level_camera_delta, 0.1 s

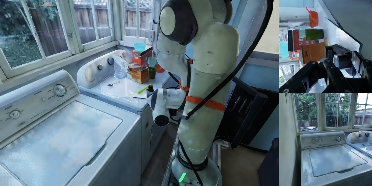R 135 579 825, 8 27 96, -4 96 -26, 39. Camera 647, 0 55 83, 100 0 0

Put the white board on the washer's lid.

R503549510523495496501
